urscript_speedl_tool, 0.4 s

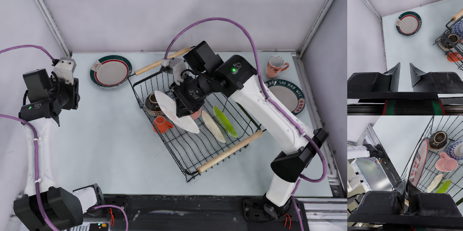R 3 661 403, -62 77 12, 51 28 82, 5. L -357 712 501, 4 59 80, 98 12 -14, 28. Camera 958, -2 86 51, 100 2 0

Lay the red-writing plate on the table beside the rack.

speedl(in_tool([0.033, 0.032, 0.037, -0.01, 0.26, -1.07]), a=5) # right
rq_move(255) # right
speedl(in_tool([0.031, 0.047, -0.131, 0.01, -0.08, 1.23]), a=5) # left
rq_move(169) # left
